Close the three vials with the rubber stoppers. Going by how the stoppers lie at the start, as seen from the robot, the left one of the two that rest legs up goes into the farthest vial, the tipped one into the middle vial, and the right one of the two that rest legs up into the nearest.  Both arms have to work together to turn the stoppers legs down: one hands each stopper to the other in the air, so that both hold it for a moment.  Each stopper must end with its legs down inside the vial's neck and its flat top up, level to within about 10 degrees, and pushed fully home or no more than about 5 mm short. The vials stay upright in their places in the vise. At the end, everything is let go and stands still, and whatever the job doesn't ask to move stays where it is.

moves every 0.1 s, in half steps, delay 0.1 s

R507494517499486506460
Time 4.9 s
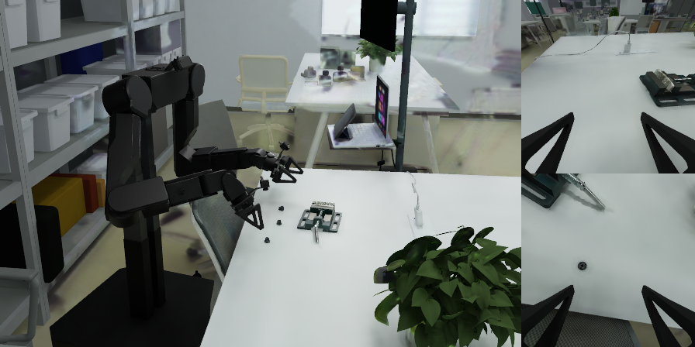C519 R501676634556581483519467407099e405643608 L541675742589535470468500405099e430674792

R515486533498472514460 L498504498
R526476537496468513460 L498504498
R529476531494470511463
R524486537497470516480
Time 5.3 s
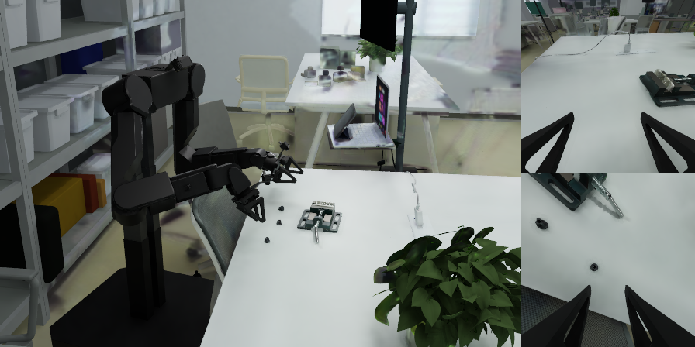C519 R503673641551586492538469413042e410639607 L541675742589535470468500405099e430674792

R523488541497470516494e563462489
R528482535496470513500e567454489
R525484533493468515500
R525490533495470515500
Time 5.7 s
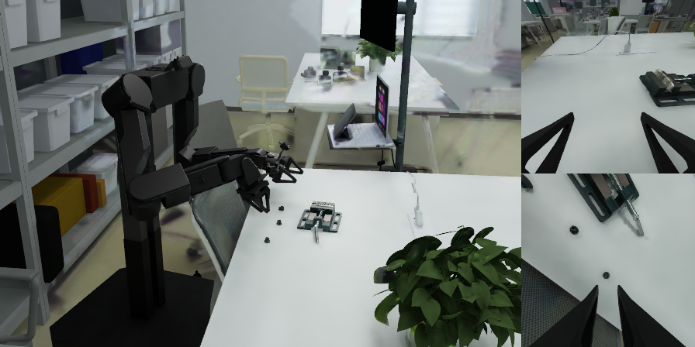C519 R507670651542591503561474425027e422633605 L541675742589535470468500405099e430674792

R526496539497470516500
R526506535495470515500e570452504
R527516533495470515500e572446506
R524522524491470515500
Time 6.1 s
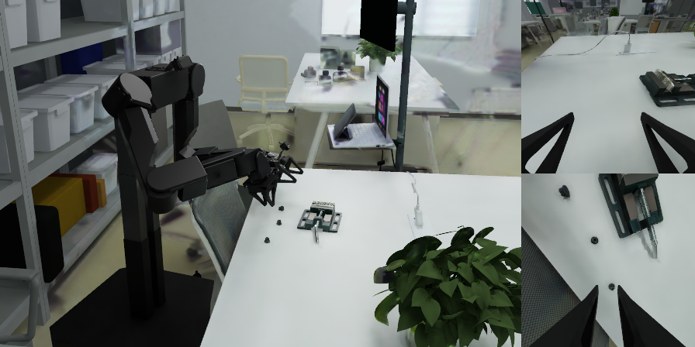C519 R510669660530595511580481443027e434627607 L541675742589535470468500405099e430674792

R525526533495472517500
R524524537495470517500
R529520533495472515500e576452531
R527522529495472515500e575446535
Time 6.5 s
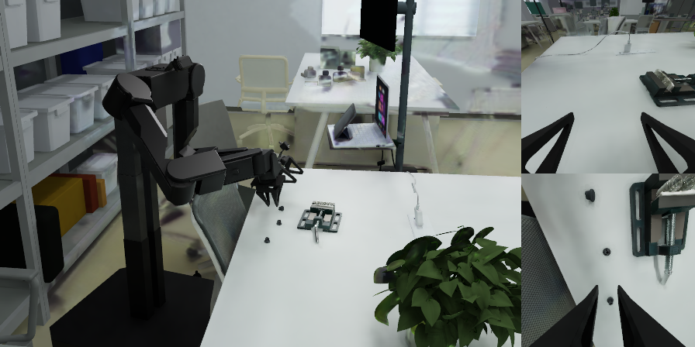C519 R514673670516597516593490465027e447622612 L541675742589535470468500405099e430674792

R527522519489472514500
R518516513496486511500
R514522502497496506500
R509526493497498504500e518486511
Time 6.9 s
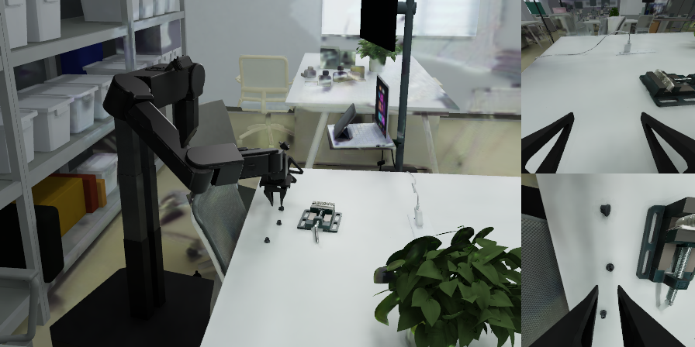C519 R517676677506598516598498482027e459616619 L541675742589535470468500405099e430674792

R508530489493498503500e518486511
R508524491491496503500
R510516500496496501500
R509516497
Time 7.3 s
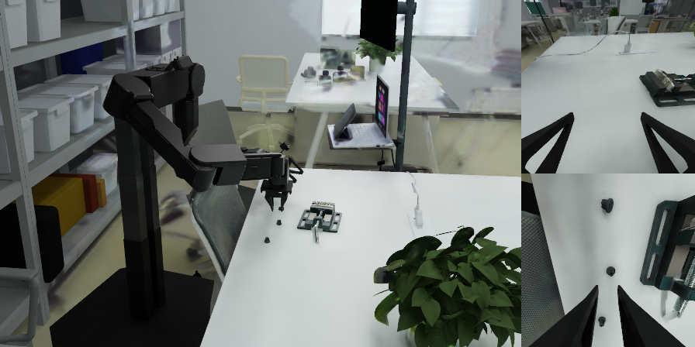C519 R517681677503599516599500484027e461615621 L541675742589535470468500405099e430674792

R507516493498498502500
R505518495
R505518495496498501500
R503512494
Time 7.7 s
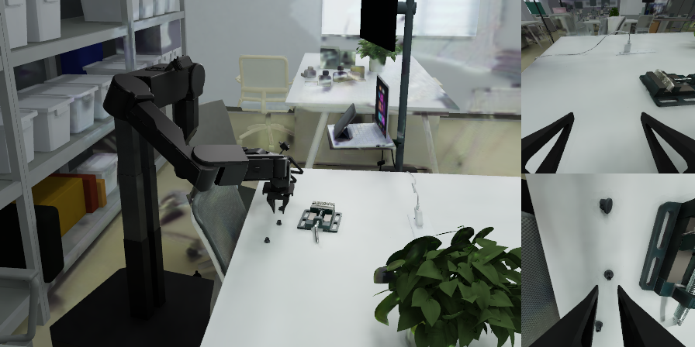C519 R518683678502599516599500486027e462616623 L541675742589535470468500405099e430674792

R503506492
R502504490
R501504492
R501504492
R501504492
R501504492
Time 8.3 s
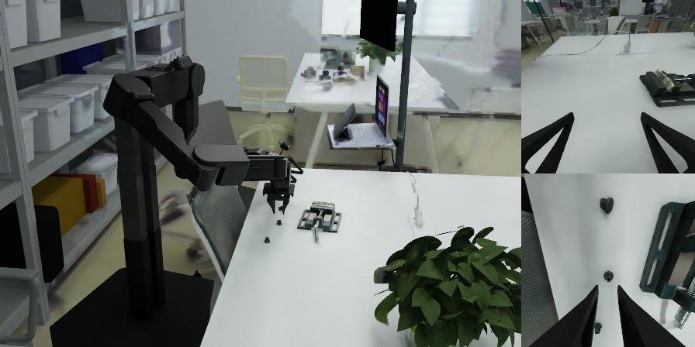C519 R519684678502599515599500487027e463616623 L541675742589535470468500405099e430674792

R501502496
hold
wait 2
R500514500
R500524502
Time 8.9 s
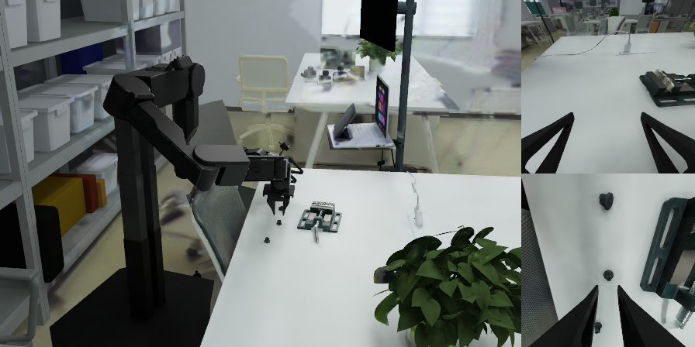C519 R519685677502599514599500487027e463616624 L541675742589535470468500405099e430674792

R497524506
R493520507
R493520507
R497518504
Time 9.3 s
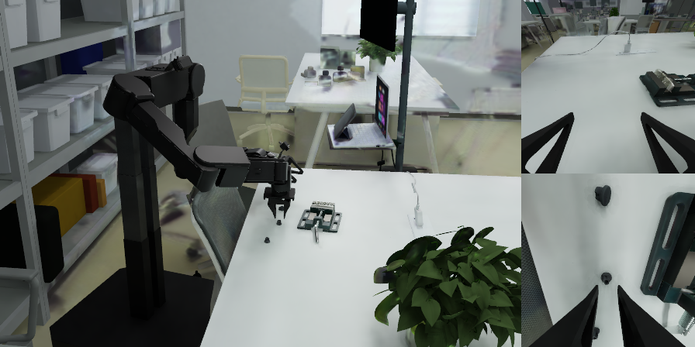C519 R519688677503599514599499487027e463617625 L541675742589535470468500405099e430674792

R495520505
R493520505
R493520505
R495514505
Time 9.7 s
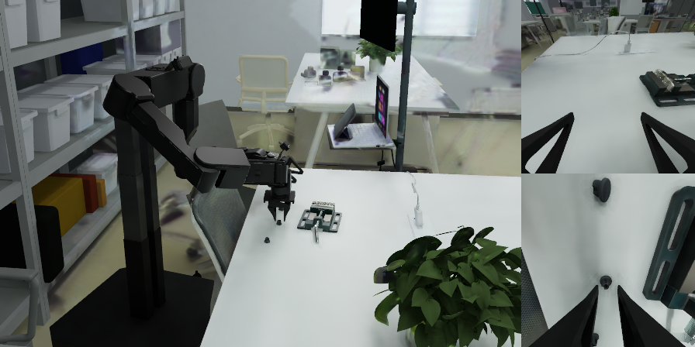C519 R519691677503599514599499487027e463618625 L541675742589535470468500405099e430674792

R495508505
R495506503
R495506503
R495506503
R497504504
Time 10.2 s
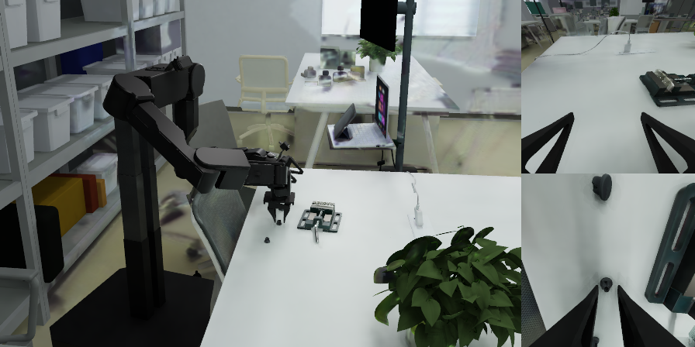C519 R519692677503599514599499487027e463619626 L541675742589535470468500405099e430674792

hold
hold
hold
hold
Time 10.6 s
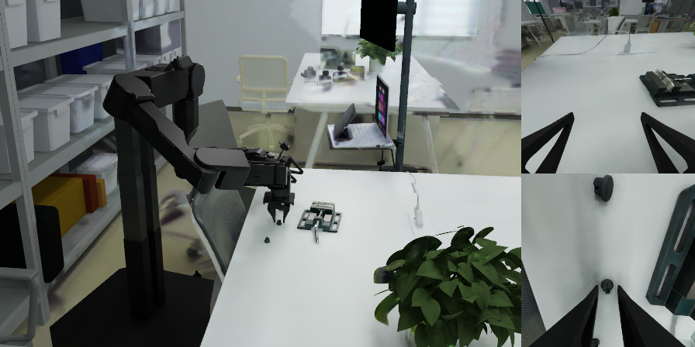C519 R519692677503599514599499487027e463619626 L541675742589535470468500405099e430674792

R500500500500500500473
R500500500500500500473
R500500500500500500486
hold
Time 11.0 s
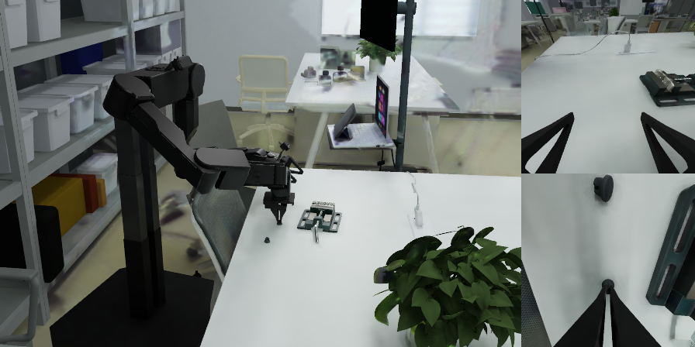C519 R519692677503599514599499487005e463619626 L541675742589535470468500405099e430674792

hold
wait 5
R502470502511500498496 L496494485494514497460
R503440507521502498496 L493488470491526494460
R506444503517502495496 L498492489499516496460
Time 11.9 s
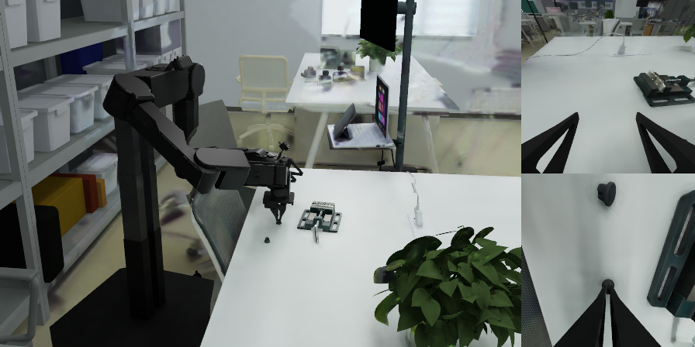C519 R518691679501598519599501487005e463619625 L540674739587533463462496408075e431673793

R509458495520500491496 L497492483495518495471
R511460506532498491496 L490488464489530494487
R514460502536502490496 L491490468493532493500
R515466496536504492496 L497486471493530491500
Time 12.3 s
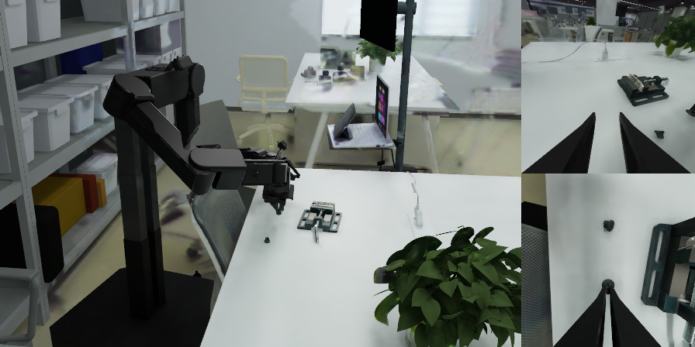C519 R519683682505592538599500488005e460618622 L538672733580526446446492416035e434672798

R511472494536504494496 L498484465489532492500
R509480493535506496496 L496484465489532492500
R509478493537506496496 L499490469493530493500
R512476492536506494496 L496488467491532492500
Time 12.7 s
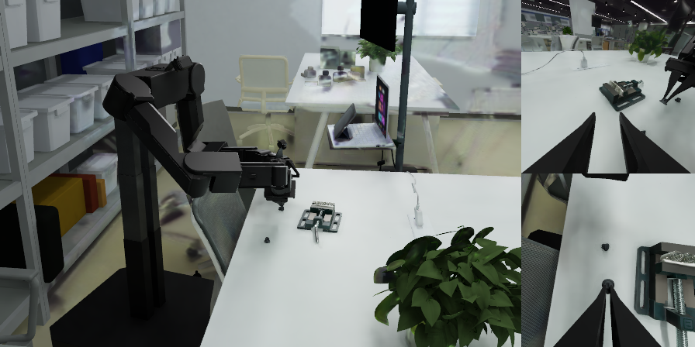C519 R521677685508577563599499488005e456620619 L536668725566516426427490432035e441669804

R512476492536508494496 L496488465491532492500
R510474492538506494496 L498490467491530494500
R510476492535506496496 L498490467491532494500
R513474494535506496496 L498490467491532492500
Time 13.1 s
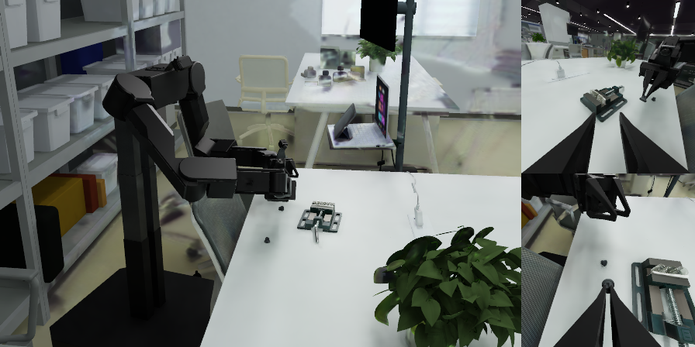C519 R522671686512556582599498486005e453624619 L533665717546506412412489453035e451666807

R513474498536504494496 L501490470491530492500
R512474500538506494496 L500490467491530494500
R511474508538504494496 L500490465491530494500
R511474508538502494496e511496508 L500490467491530494500
